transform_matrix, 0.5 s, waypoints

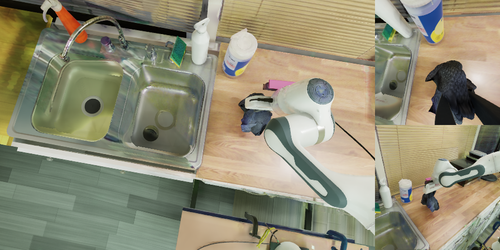R 575 271 136, 9 15 -98, 13 -98 -14, 28. Camera 303 504 986, 19 3 -98, 17 -99 0
matrix: 0.988 0.127 0.091 0.575 0.112 -0.982 0.149 0.271 0.108 -0.137 -0.985 0.136; gripper: 0.028

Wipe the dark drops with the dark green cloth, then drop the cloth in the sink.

matrix: 0.975 0.132 0.179 0.571 0.096 -0.975 0.200 0.439 0.201 -0.177 -0.963 0.141; gripper: 0.000
